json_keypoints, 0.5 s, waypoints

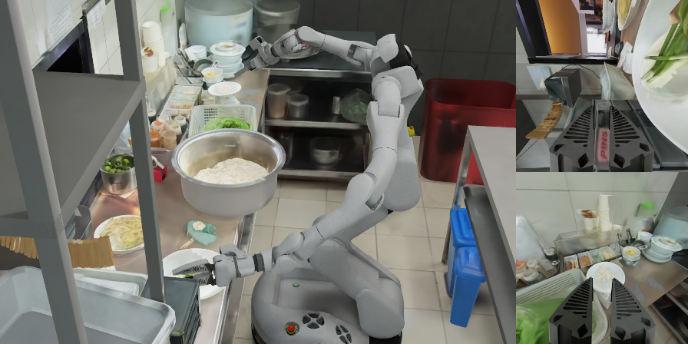R 470 -593 275, 71 -35 -61, -45 -89 0, 43. L 486 674 143, 94 34 -4, -3 -2 -100, 35. Base. Camera 64 2137 1491, 10 -84 -54, -99 -12 0
{"right": {"points": [385.3, -550.5, 348.8, 484.2, -564.7, 275.1, 455.8, -621.4, 275.2]}, "left": {"points": [373.7, 632.8, 147.5, 485.4, 673.5, 115.7, 487.2, 674.5, 170.5]}, "base": [0.0, 0.0, 0.000]}

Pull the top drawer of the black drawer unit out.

{"right": {"points": [385.3, -550.7, 348.8, 484.3, -564.4, 275.2, 455.6, -621.7, 275.1]}, "left": {"points": [374.1, 645.6, 147.3, 486.0, 685.9, 115.0, 487.8, 687.0, 171.0]}}
